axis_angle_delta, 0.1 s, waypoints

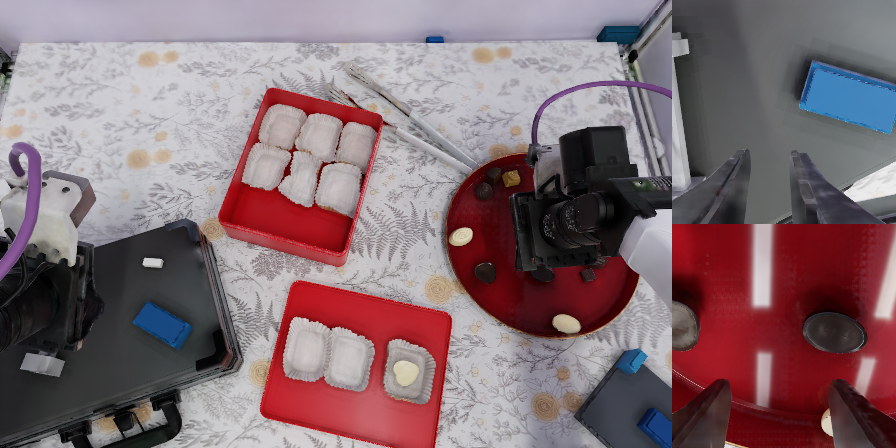R 334 -296 74, 22 1 -97, 7 -100 1, 46. L 259 256 229, 51 -13 -85, -25 -97 -1, 17. Camera 146 -1 755, 34 -2 -94, -3 -100 1

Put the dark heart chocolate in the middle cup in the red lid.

right position: 3.4 -3.6 0.4; rotation: -0.01 -0.17 -0.99 14.0; gripper: 4.6
left position: 0.0 0.0 0.0; rotation: -0.56 0.65 -0.51 0.3; gripper: 1.7
